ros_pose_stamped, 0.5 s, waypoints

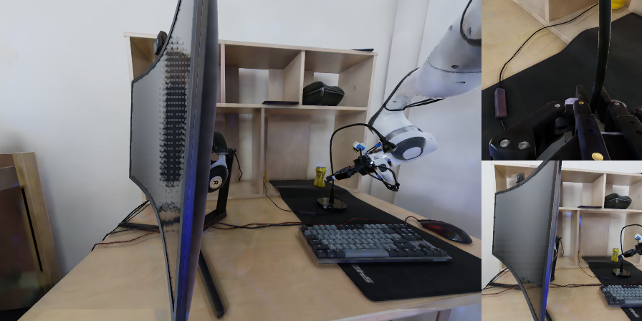R 761 -138 138, 57 63 -53, 73 -68 -2, 16. Camera 125 382 342, 97 -15 -17, -16 -99 0
pose: {position: {x: 0.7610, y: -0.1383, z: 0.1379}, orientation: {x: -0.802, y: -0.346, z: -0.443, w: 0.202}}
gripper: {position: 0.0156}

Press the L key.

pose: {position: {x: 0.7612, y: -0.1379, z: 0.1377}, orientation: {x: -0.801, y: -0.346, z: -0.444, w: 0.203}}
gripper: {position: 0.0238}
